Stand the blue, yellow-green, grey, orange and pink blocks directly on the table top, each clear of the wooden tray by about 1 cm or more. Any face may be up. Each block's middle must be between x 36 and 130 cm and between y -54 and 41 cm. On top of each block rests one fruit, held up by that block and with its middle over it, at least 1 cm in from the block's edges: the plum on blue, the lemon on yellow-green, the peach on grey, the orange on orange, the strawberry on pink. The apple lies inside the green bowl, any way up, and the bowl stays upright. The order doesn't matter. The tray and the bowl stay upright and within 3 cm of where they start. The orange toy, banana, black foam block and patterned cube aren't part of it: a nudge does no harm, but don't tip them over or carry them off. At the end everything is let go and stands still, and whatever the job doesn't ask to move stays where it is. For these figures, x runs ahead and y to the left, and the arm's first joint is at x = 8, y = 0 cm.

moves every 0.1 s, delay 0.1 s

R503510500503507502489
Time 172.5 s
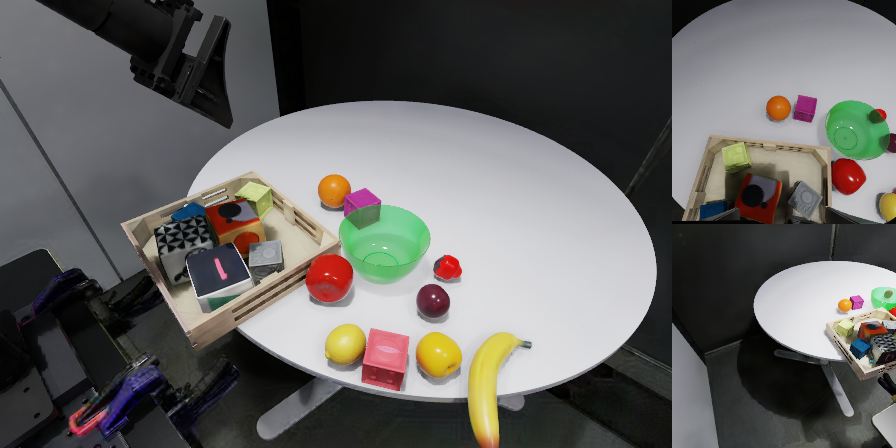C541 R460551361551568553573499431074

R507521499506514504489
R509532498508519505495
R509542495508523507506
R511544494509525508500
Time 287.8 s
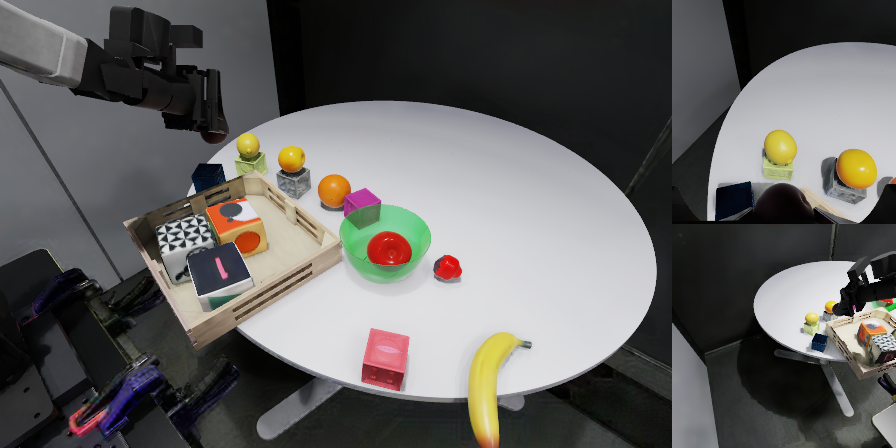C541 R442579409524549584597496474049

R486503530507502502500
R484499535508501501500
R490498531507502501500
R486502534505500501500
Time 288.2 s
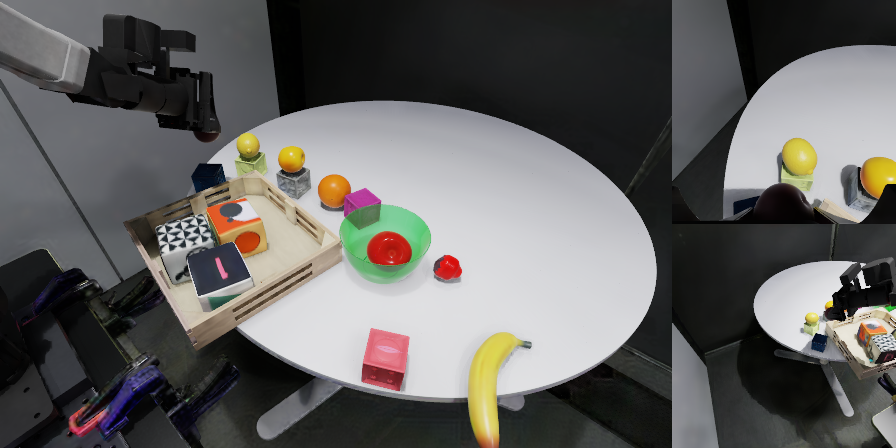C541 R435581415522547586597499475049

R486505535503500501500
R489519530499500501500
R490531521495500502500
R495534512494501502500
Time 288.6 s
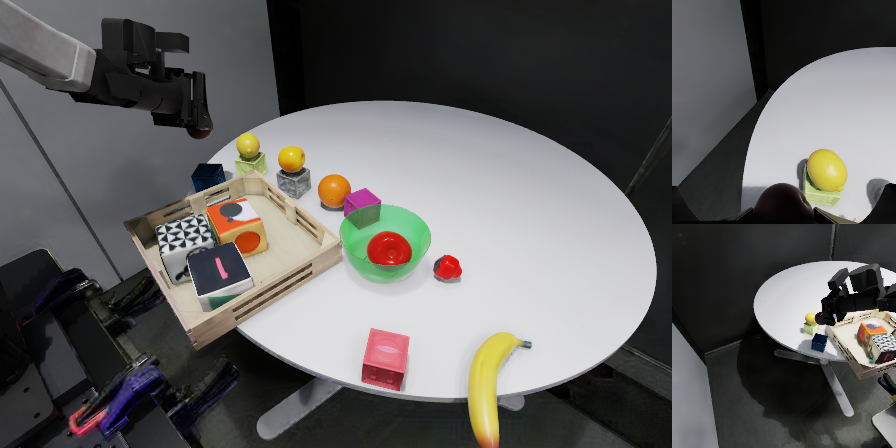C541 R429585422518548586598500479049

R500532506494502502500
R502527504495502501500
R502523503495502501500
R502523502495502501500
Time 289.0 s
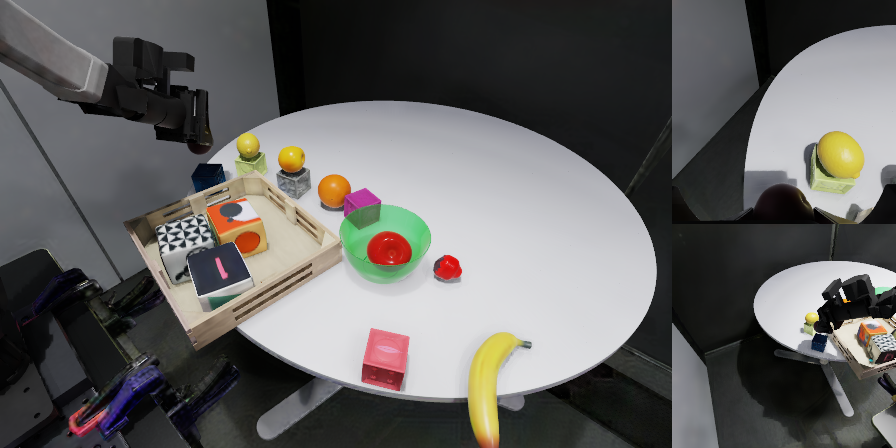C541 R428593422516553583598501480049

R501523501495502501500
R501522500495502501500
R501522500495502501500
R501523499494502501500
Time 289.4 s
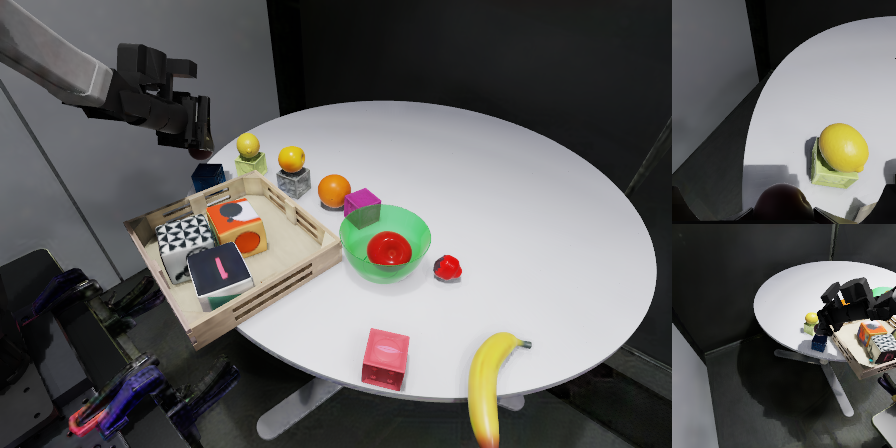C541 R428596421516555582598501480049

R501524498494502501500
R501524498494502501500
R501521498494502501500
R501519499495502501500
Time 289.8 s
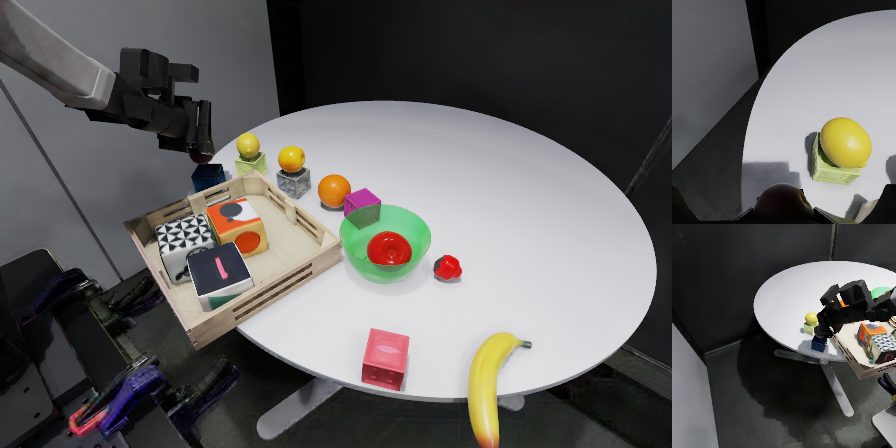C541 R427598421516557581598501480049

R501518499495502501500
R501517499495502501500
R501517499495502501500
R501517499495502501500
R501514499496502501500
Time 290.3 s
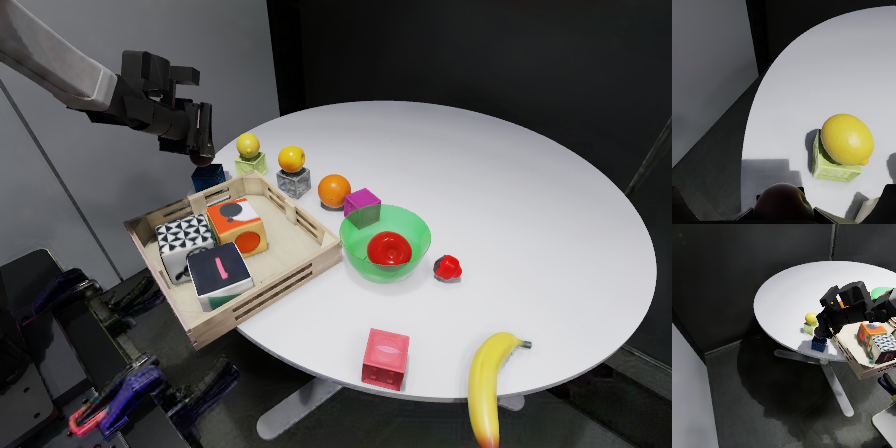C541 R427600420516558580598501480049

R501506501
R501499502
hold
hold
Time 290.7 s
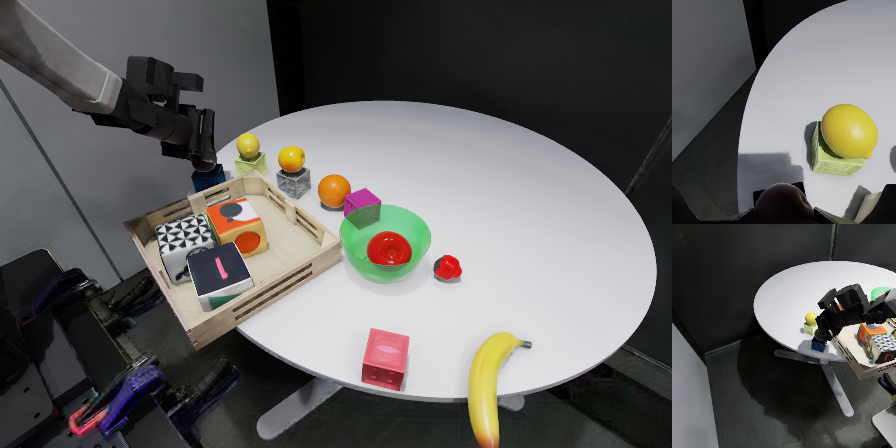C541 R428602420517561578598501478049

hold
hold
R500500501500500500526
R500500501500500500526
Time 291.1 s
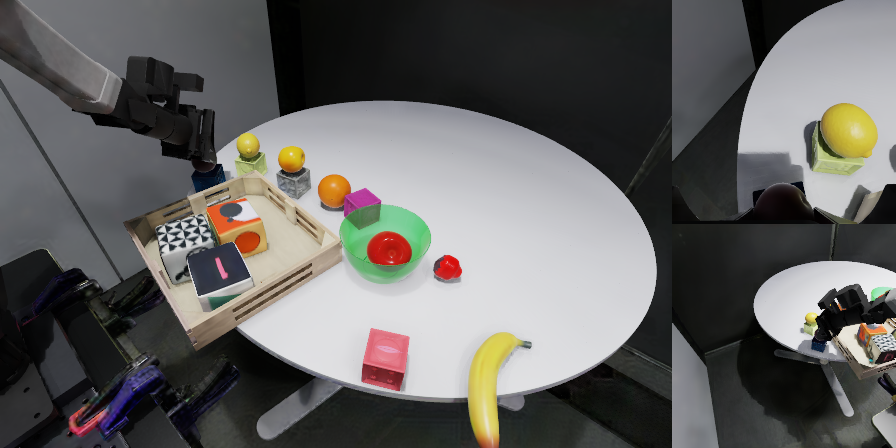C541 R428603420517561578598501478053

R500500501500500500518
hold
hold
hold
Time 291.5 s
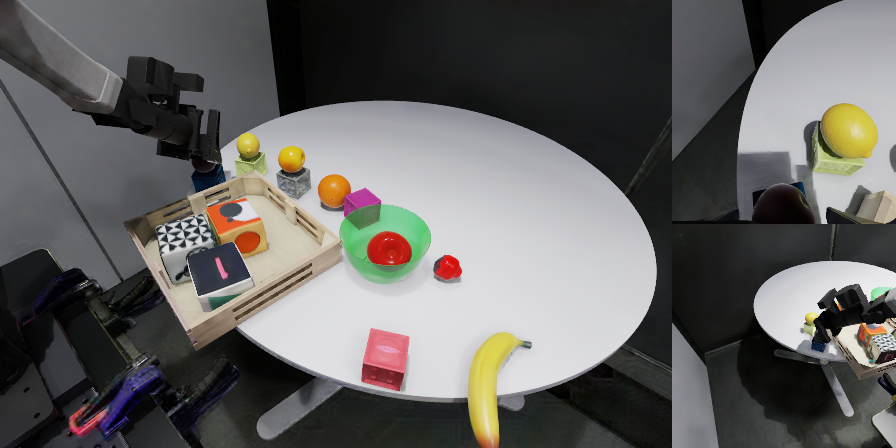C541 R428602420517561578598501478075

hold
R499486496503500499500
R498474492505500499500
R500462487507499497500
R503451481508498495500
R513451478506496493500
R522459476502495491500
R533475472497494490500
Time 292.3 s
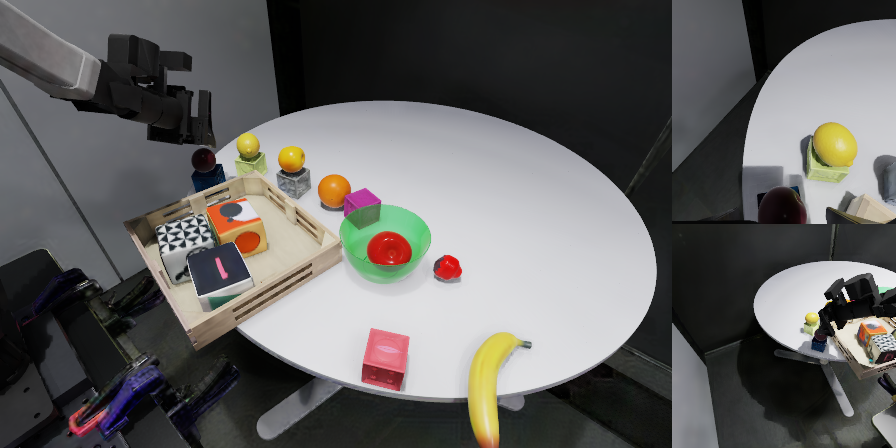C541 R430588418519553582598498479074

R538487469493493490500
R538492470491492491500
R536490474492491491500
R535485479494490491500
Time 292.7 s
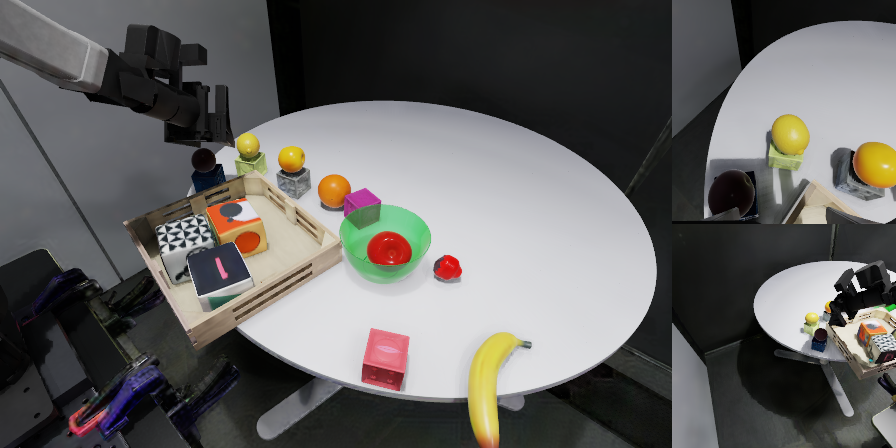C541 R441589410522560577598490480074

R536481483495489491500
R537482483495489492500
R537486483495489492500
R536492481494489493500
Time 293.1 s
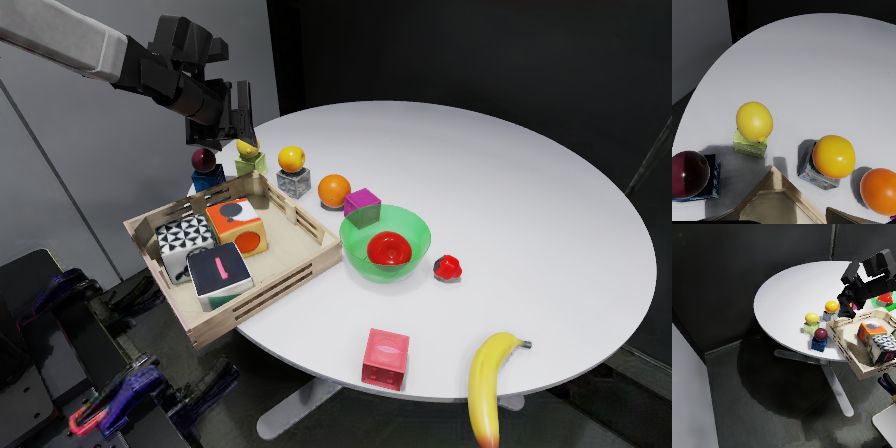C541 R454586405522563574597482485074

R535499480492489495500
R534504479491489497500
R533506479491489498500
R532507477492489498500
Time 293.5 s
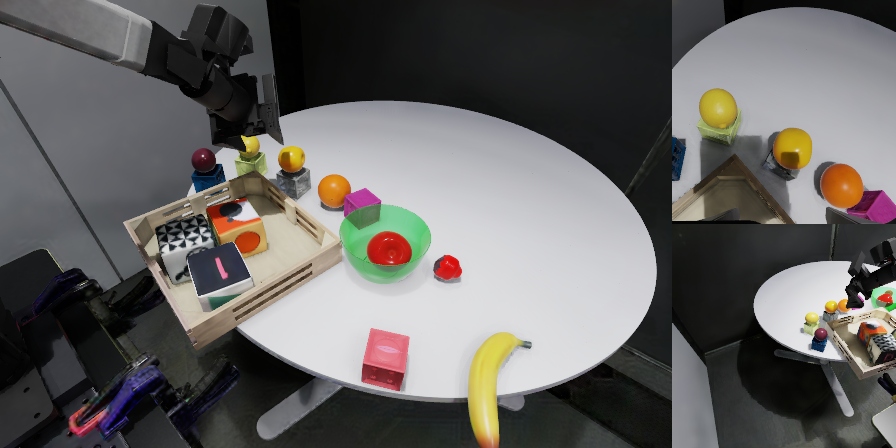C541 R468584399522566571597477491074

R531505478493488498500
R532504480494488498500
R534502482495488498500
R535504485497490499500
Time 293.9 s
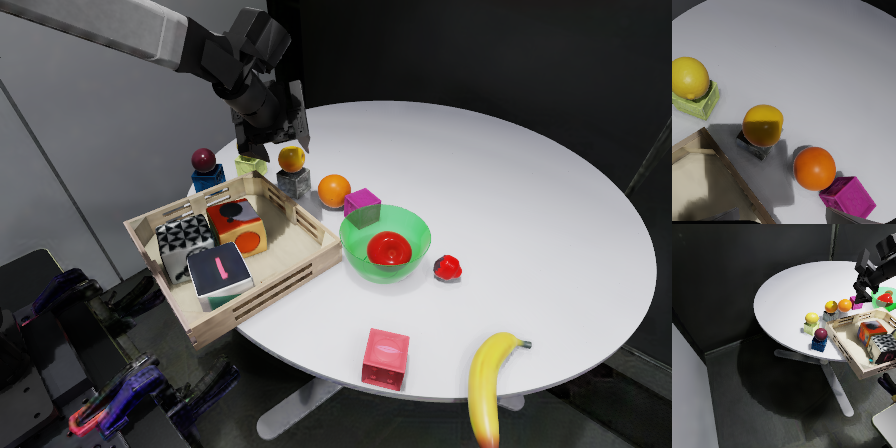C541 R480585393520571567597475499074

R535506487498492499500
R533513494499495500500
R532518500499496500500
R524523509500496501500
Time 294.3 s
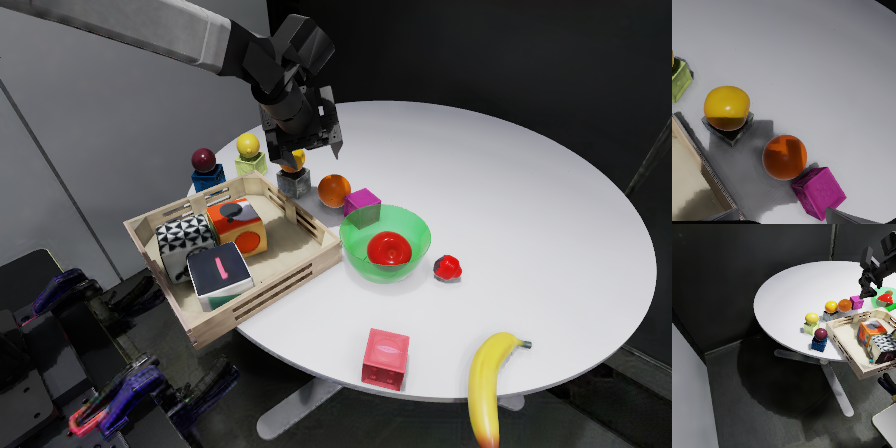C541 R493587390519573566596474501074

R516524513500495501500
R509519512501495501500
R504515510501495501500
R502511509501495500500
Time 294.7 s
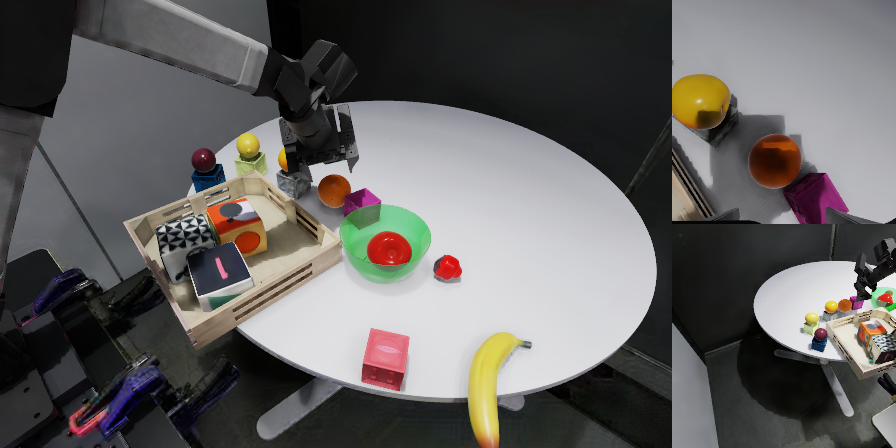C541 R498596393516575564597476503074

R501509509501496500500
R501509508501496500500
R500509507501496500500
R499508507501496500500
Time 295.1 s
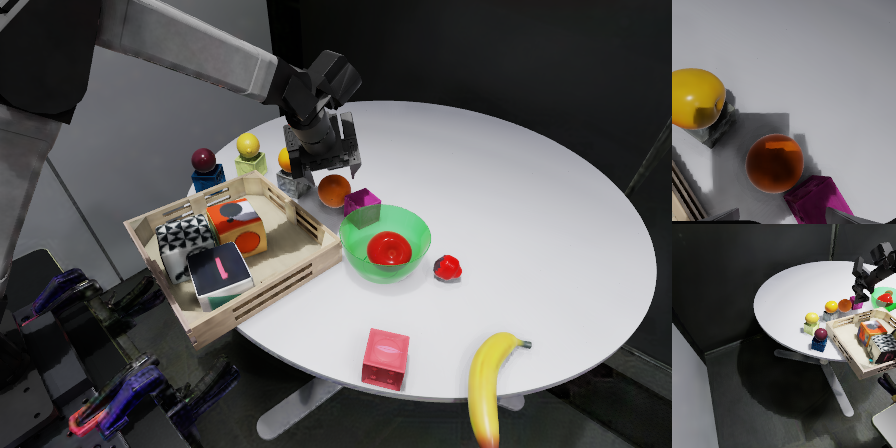C541 R499600394515576563597478503074

R499507508502496500500
R499506508502496499500
R500505508502496499500
R500502508502496499500
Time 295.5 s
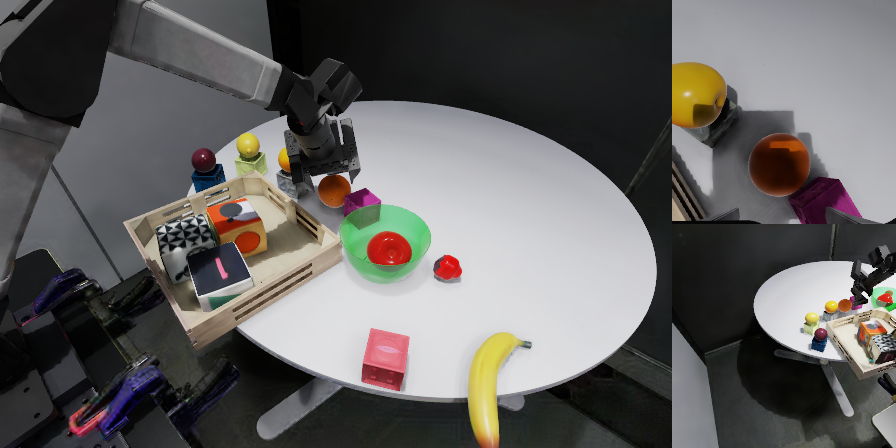C541 R498603394514577562598479504074

R501500507503496498500
R501498506503496498500
R501497506503496498500
R501497506503496498500
R501497506503496498500
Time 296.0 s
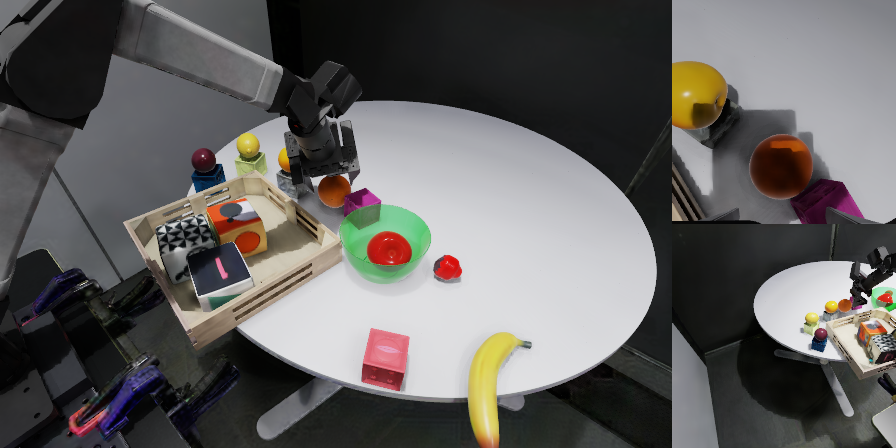C541 R498604395513577562598480505074

R501498505503497498500
R502498504502498499500
R502498504
R502499502
